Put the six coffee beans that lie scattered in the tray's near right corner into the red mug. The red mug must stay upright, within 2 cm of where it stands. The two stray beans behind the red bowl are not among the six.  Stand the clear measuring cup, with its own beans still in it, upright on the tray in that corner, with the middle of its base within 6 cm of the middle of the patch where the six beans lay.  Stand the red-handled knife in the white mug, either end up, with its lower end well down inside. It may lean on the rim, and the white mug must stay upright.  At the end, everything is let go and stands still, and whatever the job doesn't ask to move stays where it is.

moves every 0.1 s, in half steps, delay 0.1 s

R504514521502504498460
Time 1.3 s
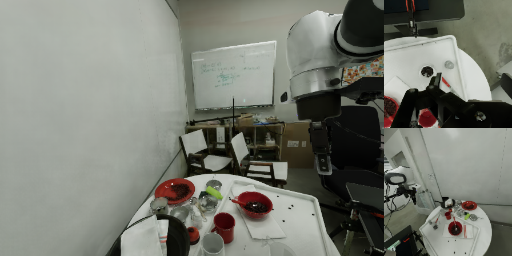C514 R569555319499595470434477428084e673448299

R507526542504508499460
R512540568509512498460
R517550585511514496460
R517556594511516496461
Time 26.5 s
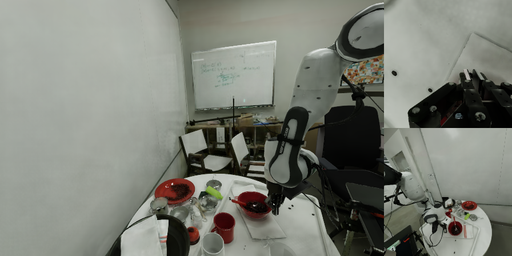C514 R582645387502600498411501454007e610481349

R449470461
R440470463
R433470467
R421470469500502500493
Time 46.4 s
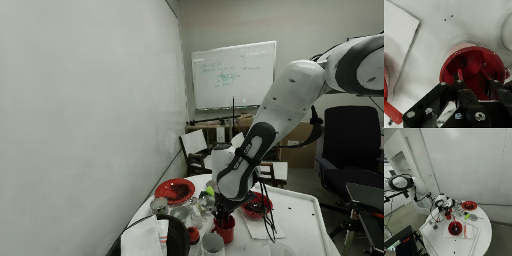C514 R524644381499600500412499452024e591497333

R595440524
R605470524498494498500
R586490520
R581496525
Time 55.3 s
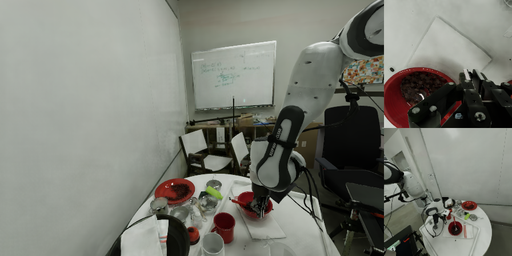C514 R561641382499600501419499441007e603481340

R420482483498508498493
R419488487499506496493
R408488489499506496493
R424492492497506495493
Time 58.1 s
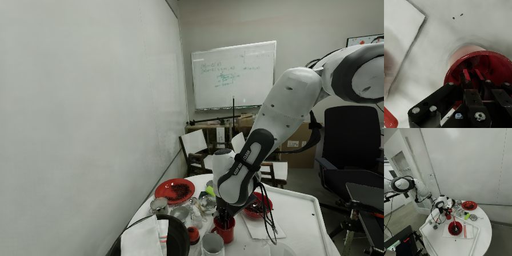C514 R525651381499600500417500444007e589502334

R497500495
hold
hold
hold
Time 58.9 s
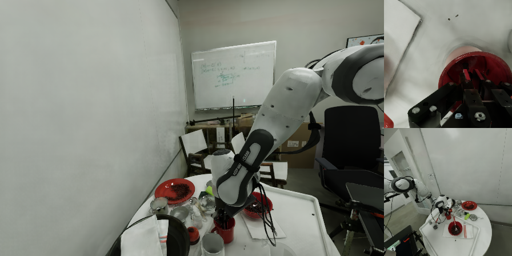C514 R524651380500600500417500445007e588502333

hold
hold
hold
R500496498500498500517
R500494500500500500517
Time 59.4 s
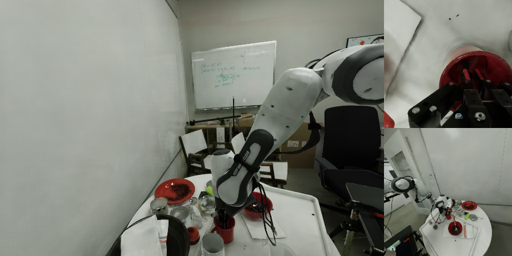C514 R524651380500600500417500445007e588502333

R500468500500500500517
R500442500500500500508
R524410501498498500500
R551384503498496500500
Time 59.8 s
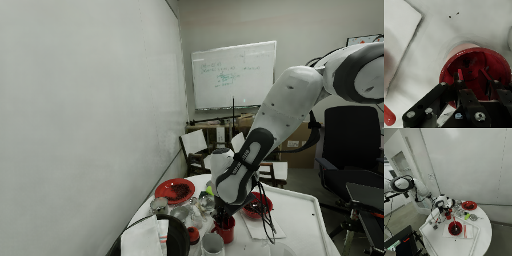C514 R523648381500600501417500444024e589500333

R585406504498494500500
R610436503498490500500
R625466500496486499500
R600484499498488500500
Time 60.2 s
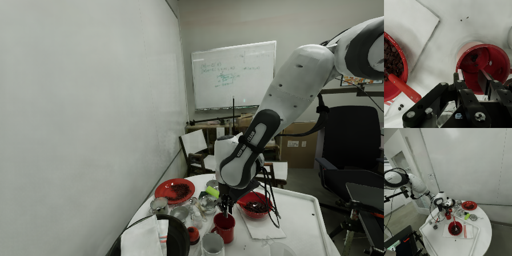C514 R531637383501600500417501444024e593490332

R596490502500488502500
R592490501501486504500
R598488502501486506500
R580486501501488506500
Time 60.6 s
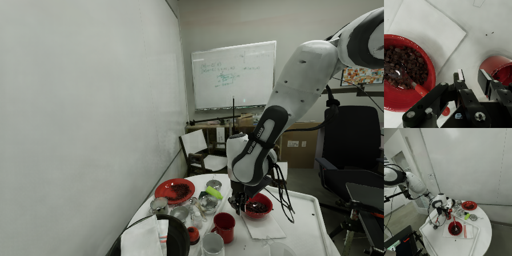C514 R543638385503600499419502441024e597486334

R582484501501488506500
R584484501501486506500
R593486503501484506500
R578486500501486506500
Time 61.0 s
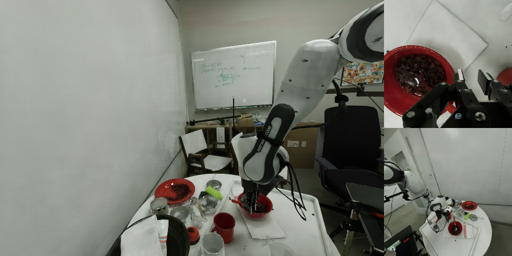C514 R555639387503600499422502438024e600483337

R580486501501486506500
R582486501502486509500
R589488503503486507500
R575488502503488507500
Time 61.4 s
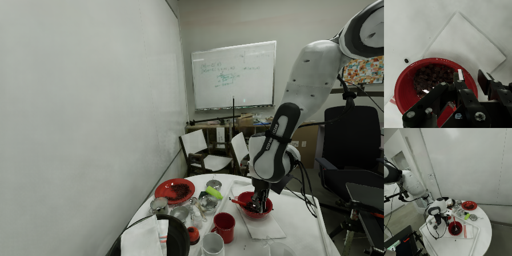C514 R569640390503600499425501434024e605480342

R577488502503486507500
R579490503503484507500
R589492505503484507500
R573490503503486507500
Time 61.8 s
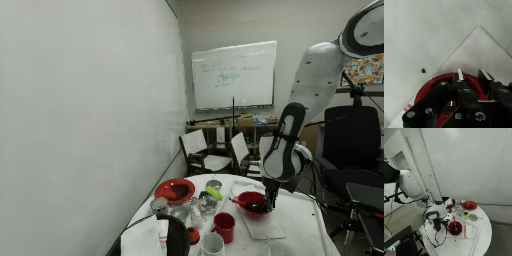C514 R581641392503600499427501431024e610479347

R575490504503486507500
R576492506503486507500
R585494506503484505500
R569492504503486505500
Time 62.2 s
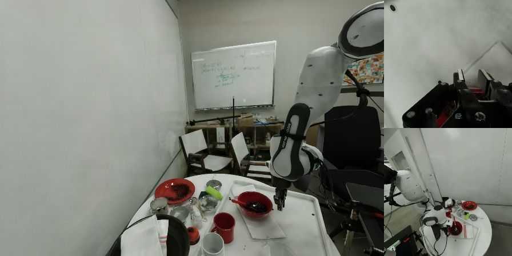C514 R593643394503600498430500429024e615479353

R571494505503486505500
R571498505505484507500
R580502507505484507500
R567500504505486507500
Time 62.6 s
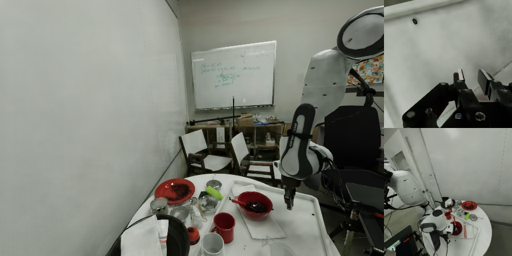C514 R605645396503600498433500426024e621479358

R570504507505486505500
R572508507505484505500
R578512508505484505500
R562512505505486505500
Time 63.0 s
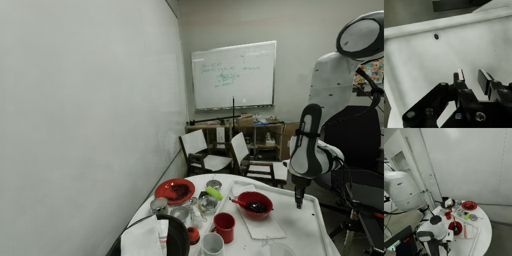C514 R617646398502600498436500423024e628479363

R562520507505486505500
R558526506505486505500
R556532506505486505500
R550530506505486505500
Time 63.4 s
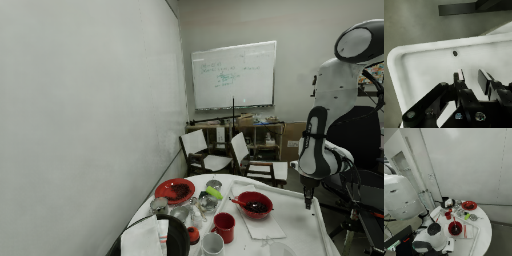C514 R627649399503600498438500421024e634481367

R529534506505488505500
R511534506505490505500
R496534507505492505500
R490532508507492506500
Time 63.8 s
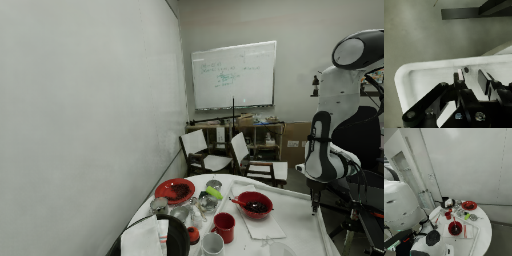C514 R635654399503600497441499420024e638486372

R490528508507494508500
R490524508507494508500
R490518508505494507500
R490516508507494506500
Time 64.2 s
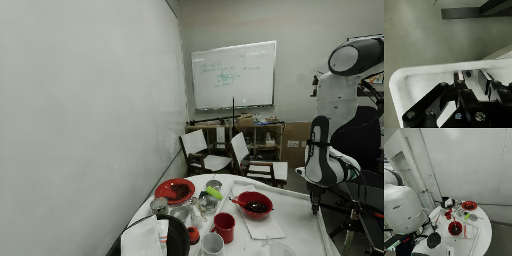C514 R635658399503600497441499419024e638490375

R488512508507494506500
R486510507507494506500
R487510505505494505500
R487508505505494505500
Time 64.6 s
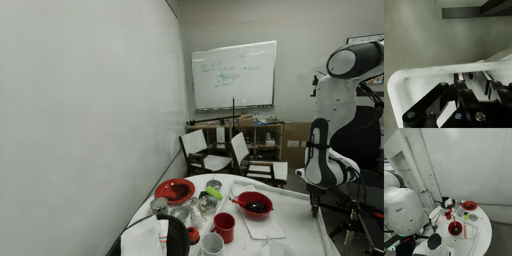C514 R635660400503600497441499419024e638492376

R489506504505494505500
R489504504505494505500
R489502504505494505500
R489502504505494505500
R489502504505494505500
R489502504505494505500
R489502504505494505500
R489502504505494505500
R489500504505494505500
R489496504505494505500
R489496504505494505476
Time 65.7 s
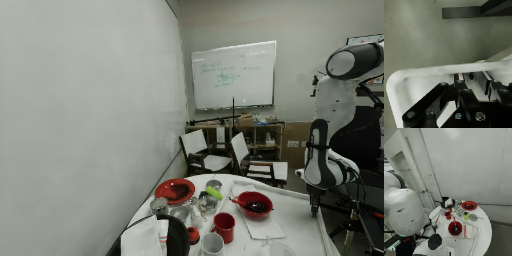C514 R635661400503600497441499419024e638493376

R489496504505494505476
R489496502505494505479
R488496499505494505488
R492496500505494505494
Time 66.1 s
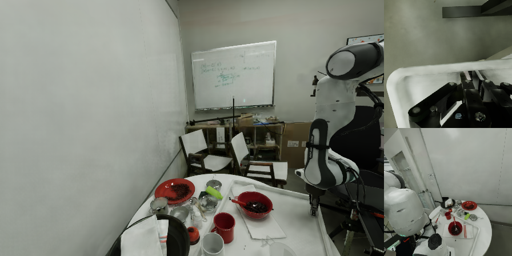C514 R635661400502600498442500419006e638493376

R496496499503496505494
R501488496502498502494
R503482497
R498456498
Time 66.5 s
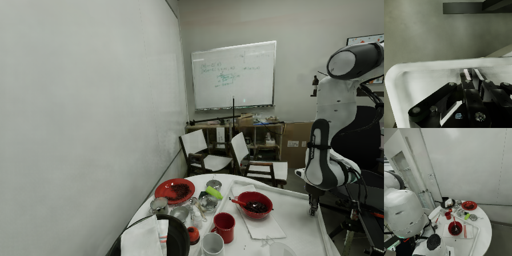C514 R634661400500600500443500418006e639493376

R493430496
R466420489
R441418479498504500494
R421426467496506499494
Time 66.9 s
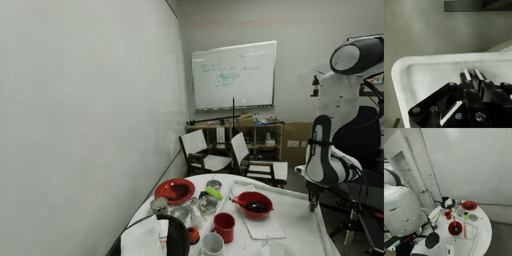C514 R632656401499600501444501417006e639489374

R435444468495508497494
R432456465495510497494
R430466465495512495494
R420470465495512495494
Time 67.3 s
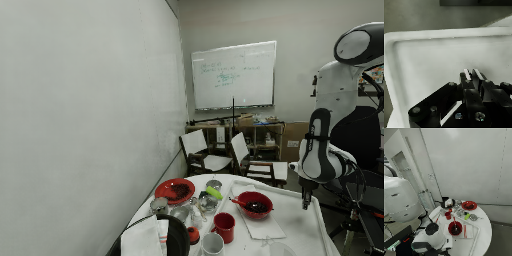C514 R622650399498600501444500417006e635483369

R431474469495512495494
R427472470497512497494
R422472473497512497494
R414472473497514497494
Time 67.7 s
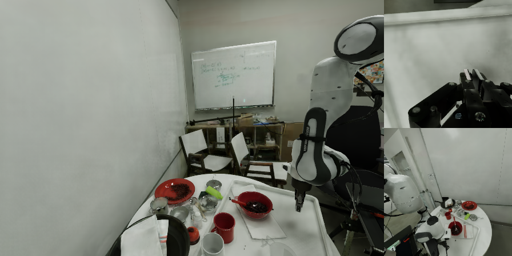C514 R610648394499600501443500418006e627481364

R427476478495512497494
R421476477497512497494
R419474477497514495494
R411474475497514495494
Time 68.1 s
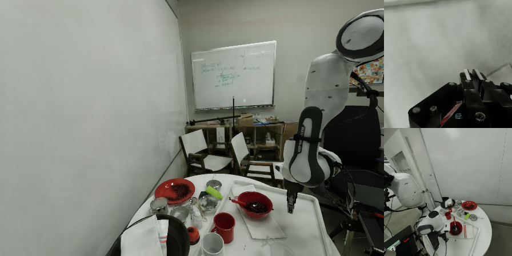C514 R599646391498600501441500419006e621480358

R427476478497512495494
R421476477497512495494
R421476477495514497494
R413474477495514497494
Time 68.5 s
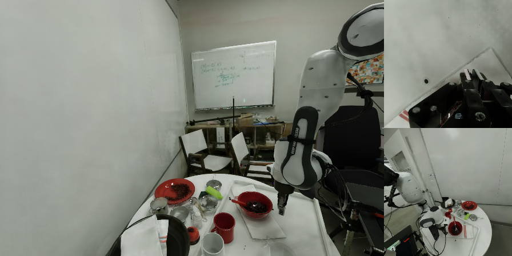C514 R587644387499600501440500420006e614480353

R426476480497512497494
R423474479497512495494
R419474479497514495494
R407474476497514495494
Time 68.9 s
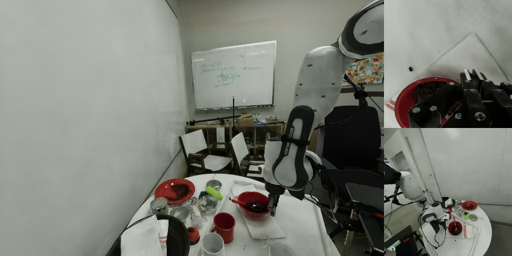C514 R576643385499600501438500422006e610479347

R421476479497514497494
R418478481497512497494
R416480482495514497494
R407482484495514497494
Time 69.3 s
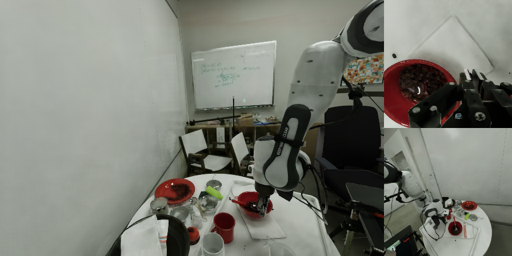C514 R565640383498600501436500423006e606479342

R419486485497512497494
R415490486497512495494
R411494487497512495494
R400494489497514495494
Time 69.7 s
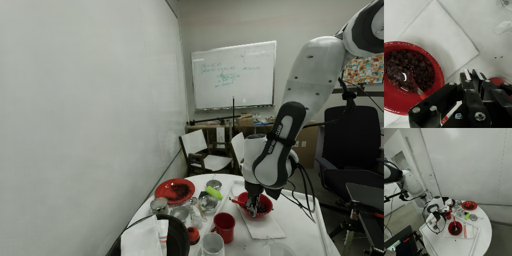C514 R553637381498600501434499425006e603480338

R416496490497512495494
R412496490497512495494
R410494491497512495494
R400492491497512495494
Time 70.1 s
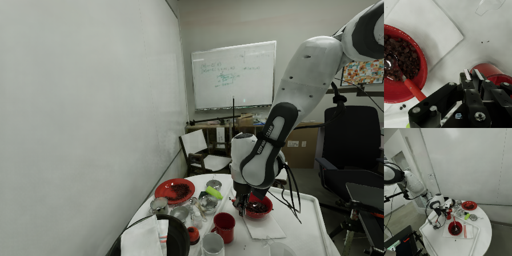C514 R542636381498600501432499427006e599483335

R414494490497510495494
R426520490497508493494
R440542491497508493494
R448556493499508494494
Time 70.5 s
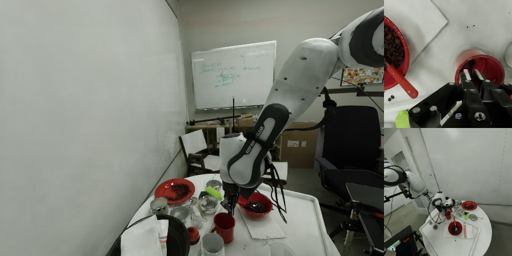C514 R531636381498600500430498428006e596487334

R453558492499506494494
R461542490499506496494
R468534489499506496494
R474526488499506496494
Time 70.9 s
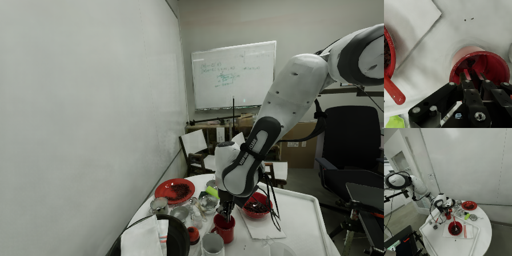C514 R527643381499600501430499429006e592494335

R478522487498506498494
R481520486497506497494
R481520486498506498494
R481520486498506498494
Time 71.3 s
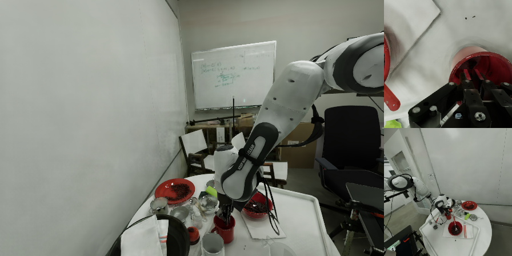C514 R526647381499600501430500429006e591498335

R481520486
R479516485
R479510485
R478504487
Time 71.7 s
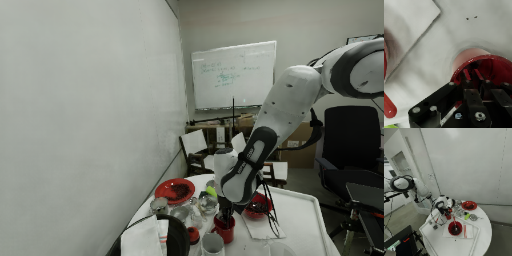C514 R527650381500600500430500429006e590500336

R479500485
R479500485
R479500485
R483500486
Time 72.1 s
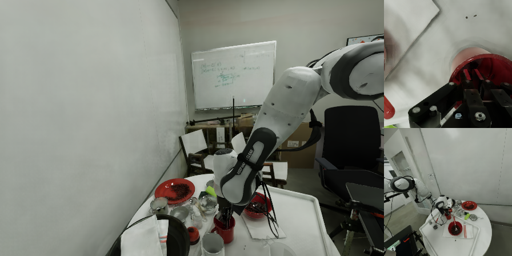C514 R526650381500600501429500430006e590501335

R488500487
R497500493
hold
R505498505
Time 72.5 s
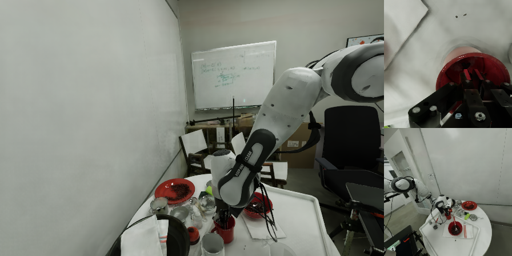C514 R523651379500600500428500431006e589502334

R505498505
hold
hold
hold
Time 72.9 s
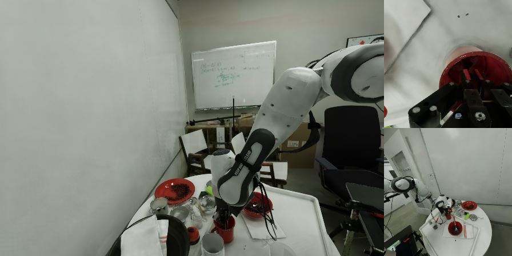C514 R524650380500600500427500431006e589502334

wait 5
R502498500500498500518
R502496500500498500518
R500470500501492504518
R500442500503486507509
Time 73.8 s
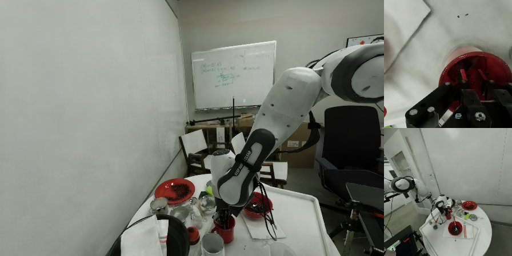C514 R524650380500600500428500431020e589501334

R504394501503476513500
R510354500506468518500
R541362509508468520500
R573386513506470518500
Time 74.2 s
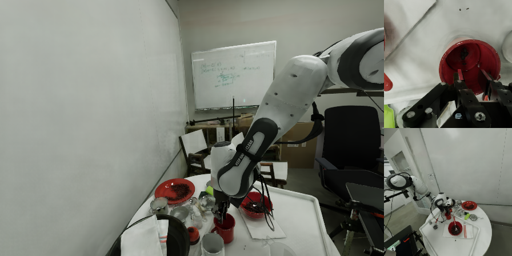C514 R522642381496600501434499425025e591496333

R596416518506470518500
R583446512503478513500
R583460514505478513500
R581464515507476514500
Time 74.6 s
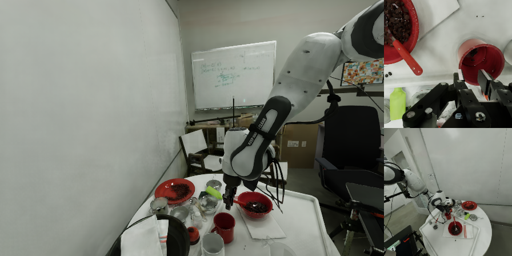C514 R532629386488599503445496416025e601482337

R586464518507474516500
R575466514505478513500
R578462519507478514500
R577458521509476516500
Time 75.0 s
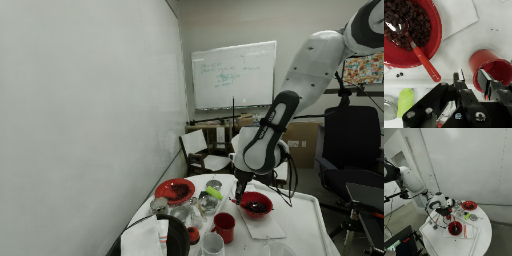C514 R543628390483599503454495411025e609477344

R583458522509474516500
R572460517507478514500
R575460520509478514500
R575460522511476515500
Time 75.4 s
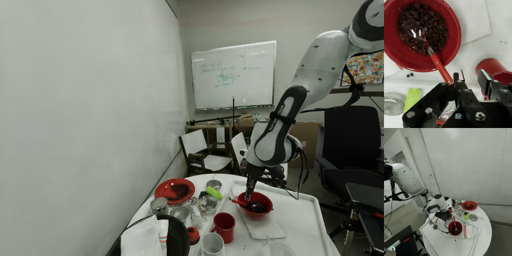C514 R554626395477597502463493407025e620474351

R581460523511474517500
R569464521511478515500
R572468526512476513500
R574470526514474513500
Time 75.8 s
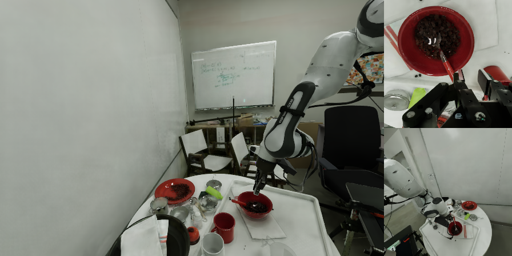C514 R565624399471596501472492404025e633472359

R580472527513472515500
R565474522514476513500
R566484526514476513500
R564494528513476515500
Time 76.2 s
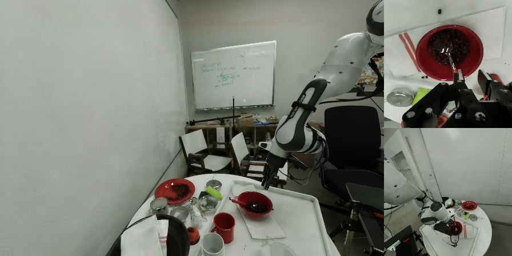C514 R577622404466594500483493402025e648472364

R568500529513474517500
R552500525511478515500
R546520524511482515500
R535538520510482512500
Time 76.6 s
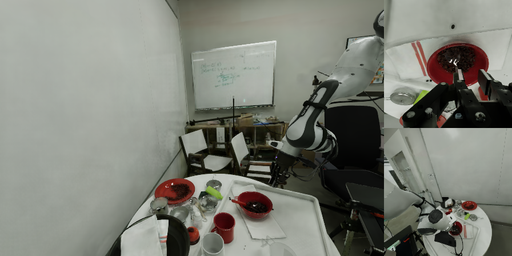C514 R589623408462592499492495400025e661474368

R531554519510482512500
R516542522510488510500
R505556524510492510500
R493566521510494508500
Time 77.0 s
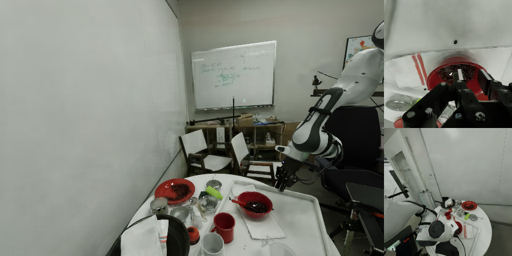C514 R596631409459591496498495400025e669481373

R486580519511496506500
R482566519511496504500
R478568518511496504500
R477566520511496504500
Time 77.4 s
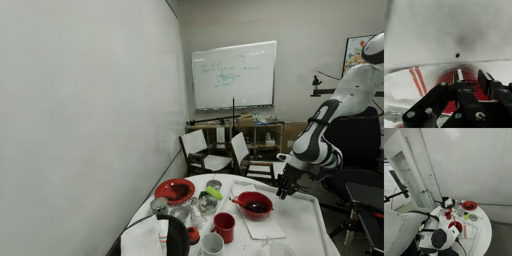C514 R598641409458591496499495400025e670490378

R479548522511496504500
R473542521511496504500
R469536522511496504500
R469524522511496504500
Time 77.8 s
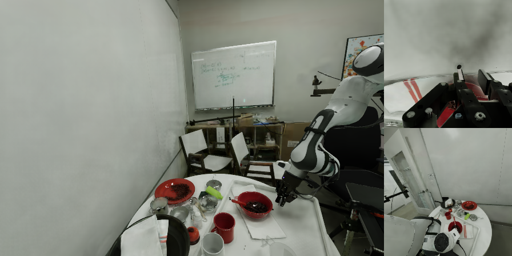C514 R597652409458591495499494400025e668499382

R467522522511496504500
R469518520511496504500
R471516520512498502500
R473512519512498502500
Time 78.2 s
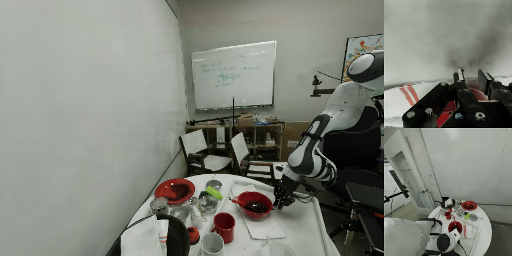C514 R594656409458590495499494400025e666504384

R475508519512498502500
R475504519511498504500
R477502520511498504500
R481500521511498504500
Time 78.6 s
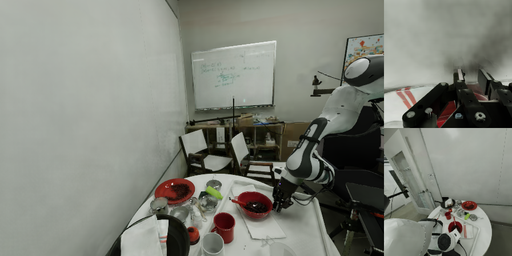C514 R593659409458591495500495400025e664507385

R482500519511498504500
R484498519511498504500
R484500519511498504500
R484500517511498504500
R484500517512498502500
R484500517512498502500
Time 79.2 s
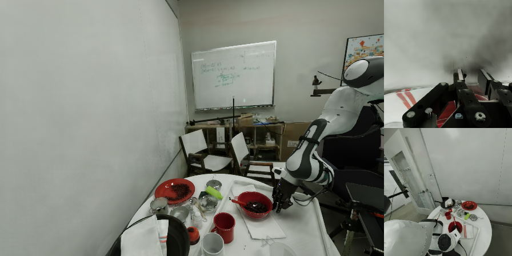C514 R592660409458590496500495400025e664508385

R484500517510498502500
R485500515509498504500
R485500515509498504500
R487500514507498504500
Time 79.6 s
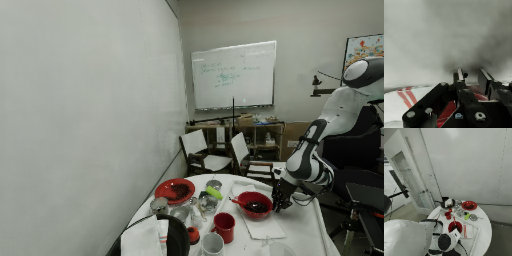C514 R592660410457590497500496400024e664508385

R489500512507498504500
R492500510
R492500509
R495500505
